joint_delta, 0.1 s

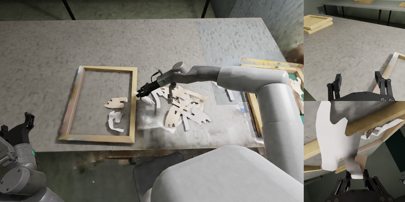R joints 86 30 -112 -71 -85 -16 -34, 515 25 121, 12 82 -56, -86 37 36, 25. L joints 5 25 -36 -131 -41 61 16, 440 492 298, 90 36 -25, 37 -93 0, 72. Camera 131 74 791, 43 -14 -89, -31 -95 0

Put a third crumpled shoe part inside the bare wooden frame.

R496475509507512495516475
